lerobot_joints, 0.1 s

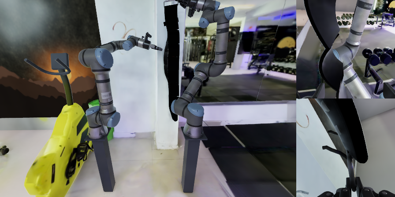R joints 40 -42 -60 -45 36 177, 365 -274 1659, 30 90 32, -90 16 40, 12. L joints -111 -90 -76 -83 20 -296, 339 -156 1289, -22 -92 -32, -98 21 7, 88. Camera -843 -76 1275, 93 5 -35, 4 -100 -4
{"right_j1.pos": 40.5, "right_j2.pos": -42.0, "right_j3.pos": -60.2, "right_j4.pos": -45.0, "right_j5.pos": 35.5, "right_j6.pos": 177.3, "right_grip.pos": 14, "left_j1.pos": -110.7, "left_j2.pos": -90.0, "left_j3.pos": -76.5, "left_j4.pos": -83.2, "left_j5.pos": 19.6, "left_j6.pos": -295.7, "left_grip.pos": 100}

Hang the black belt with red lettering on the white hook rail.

{"right_j1.pos": 42.6, "right_j2.pos": -50.3, "right_j3.pos": -46.3, "right_j4.pos": -38.8, "right_j5.pos": 26.5, "right_j6.pos": 165.7, "right_grip.pos": 0, "left_j1.pos": -110.7, "left_j2.pos": -90.0, "left_j3.pos": -76.5, "left_j4.pos": -83.2, "left_j5.pos": 19.6, "left_j6.pos": -295.7, "left_grip.pos": 100}
